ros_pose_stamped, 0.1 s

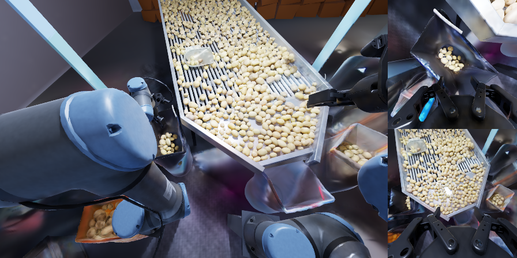R 368 -311 425, 47 -1 -88, 0 -100 2, 88. L 465 331 57, -1 0 -100, -40 -92 1, 74. Camera 68 0 755, 48 13 -87, 15 -99 -7
right_pose: {position: {x: 0.3680, y: -0.3112, z: 0.4248}, orientation: {x: 0.970, y: 0.004, z: 0.245, w: 0.008}}
right_gripper: {position: 0.0876}
left_pose: {position: {x: 0.4654, y: 0.3305, z: 0.0568}, orientation: {x: 0.979, y: -0.206, z: -0.003, w: 0.003}}
left_gripper: {position: 0.0742}

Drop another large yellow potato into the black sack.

right_pose: {position: {x: 0.3680, y: -0.3112, z: 0.4248}, orientation: {x: 0.969, y: 0.004, z: 0.245, w: 0.008}}
left_pose: {position: {x: 0.5055, y: 0.2928, z: 0.1080}, orientation: {x: 0.994, y: -0.107, z: 0.001, w: 0.002}}
left_gripper: {position: 0.0745}
